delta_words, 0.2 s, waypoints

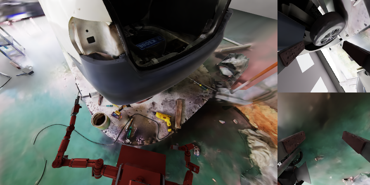R 462 1400 40, -2 100 3, 98 2 -18, 94. L -667 856 483, -9 -14 99, -66 75 5, 94. Base. Head 0 12. Camera 1093, 0 84 55, 100 1 0

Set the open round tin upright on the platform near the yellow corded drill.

R tipaway 0 L right 0 tipaway 0 B510500498
